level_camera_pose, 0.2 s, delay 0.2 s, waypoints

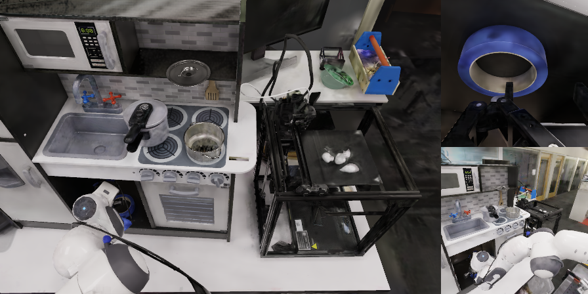R -447 1118 621, -15 85 50, -96 -1 -27, 68. Camera 1249, 1 77 64, 100 -1 0
R388779405485585550404499473068

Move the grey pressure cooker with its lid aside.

R397763386486586549404500473068
